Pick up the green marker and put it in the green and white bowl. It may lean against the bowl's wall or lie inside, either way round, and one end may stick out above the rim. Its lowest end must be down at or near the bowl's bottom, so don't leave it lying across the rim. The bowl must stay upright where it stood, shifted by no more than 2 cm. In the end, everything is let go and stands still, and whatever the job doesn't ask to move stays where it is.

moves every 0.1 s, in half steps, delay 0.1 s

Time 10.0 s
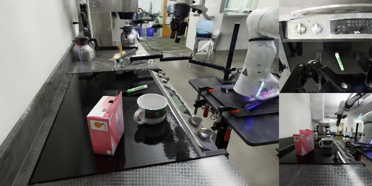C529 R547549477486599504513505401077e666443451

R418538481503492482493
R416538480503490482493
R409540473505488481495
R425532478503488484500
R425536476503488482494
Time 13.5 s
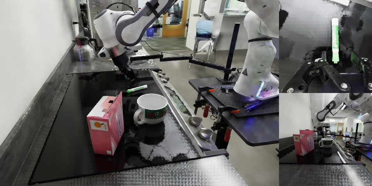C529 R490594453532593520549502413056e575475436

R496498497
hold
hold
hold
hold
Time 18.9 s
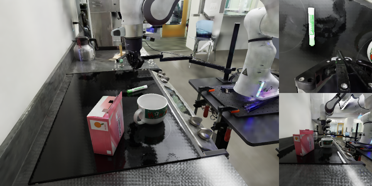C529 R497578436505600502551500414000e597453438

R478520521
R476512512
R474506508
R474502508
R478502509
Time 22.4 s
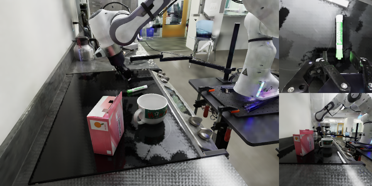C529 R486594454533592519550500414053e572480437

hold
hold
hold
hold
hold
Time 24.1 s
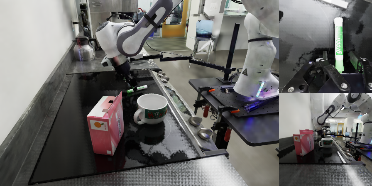C529 R493605455535592520549500413053e572480437

R512520500
R511516498
R509512497
R507508497
R505506497
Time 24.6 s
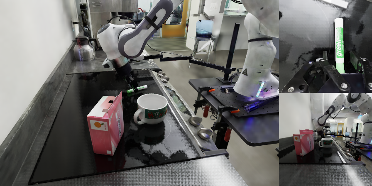C529 R494607455535592519549500413053e572480437

R505506497497500504460
R505506497497500504460
R507504497497500504460
R507502497498500502460
R507496497500500502468
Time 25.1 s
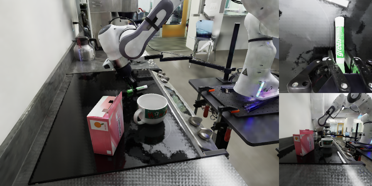C529 R494609455533592519549500413026e572480437

R507498497500500500478
R507498497500500500483
R504498499500500500483
R502498498500500500483
hold
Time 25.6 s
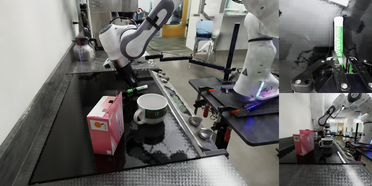C529 R495609455533593519549500413017e573479437

hold
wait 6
R500470498
R501442494
R504402476492500513490
R513372459486500524490
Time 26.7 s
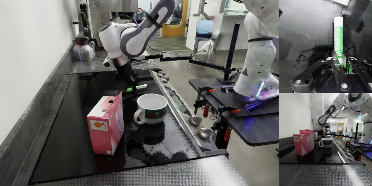C529 R494605454531593518549501413017e575476437

R525362433479500533490
R538362413476500539490
R550380392473500540490
R553396381473500540490
R553424385476502537490
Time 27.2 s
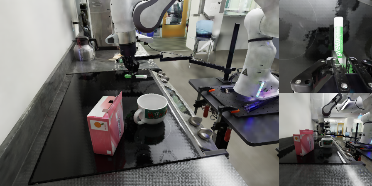C529 R493582441509599507550502413017e591458438

R549444396479502531490
R541456409481502529490
R530472440487502520490
R524476441487502520490
R521478434484502522490
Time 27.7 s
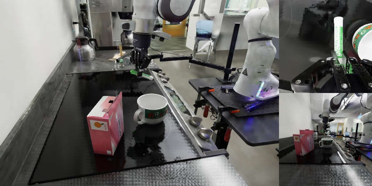C529 R500572422490599496549501413017e608447438

R519476420484502524490
R518480436487500518490
R519482432487500518490
R515482432487500520490
R513484429486502522490
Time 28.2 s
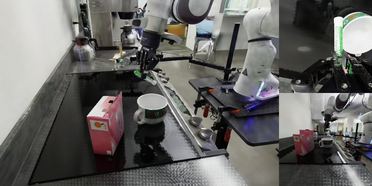C529 R503569408477597488549501413017e615444437

R514486437489500520490
R513490445489500517490
R509492457492502513490
R506492464492500511490
R500494472492500509490
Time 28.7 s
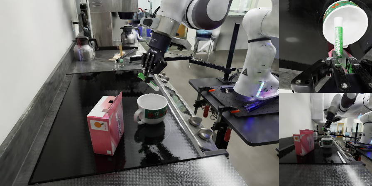C529 R506568397467592482549501413017e618444436

R500494476494500509490
R497494479497498508490
R499494482497496508490
R497494481497498508490
R497494481497496508490
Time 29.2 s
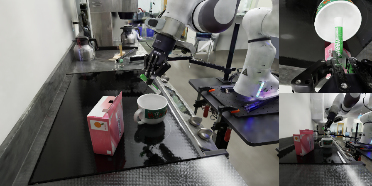C529 R507567392462590479548500412017e618443434

R496496487499496506490
R495498493
R492498499
R492498501
R492496501
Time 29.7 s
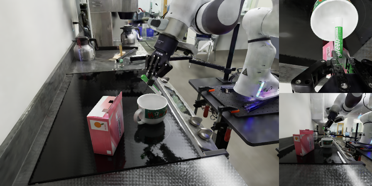C529 R508567390459589478548500412017e619443434

R492496501
R492498501
R492498501
R492498499
R492498497
R494498497
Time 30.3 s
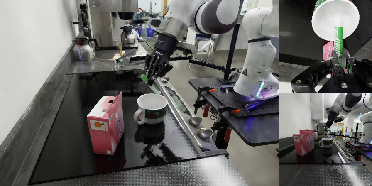C529 R507567390459588478549501413017e619443434

R494500499
hold
hold
hold
R500504498
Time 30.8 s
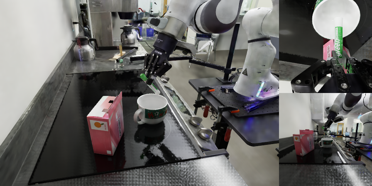C529 R507566390458588478549501413017e618443434

R500504498
R500504498
hold
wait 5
R500530500
R500560502
